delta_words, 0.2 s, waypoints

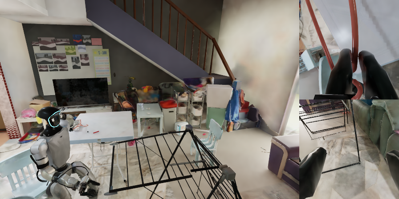R -371 891 783, 95 31 -6, -9 10 -99, 72. L -851 805 1434, -36 82 44, 74 54 -40, 7. Camera 907, 0 31 95, 100 0 0

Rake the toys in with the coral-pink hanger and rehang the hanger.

R right 0 L right 6 up 1 near 26 cw 5 tipright 1 close 7
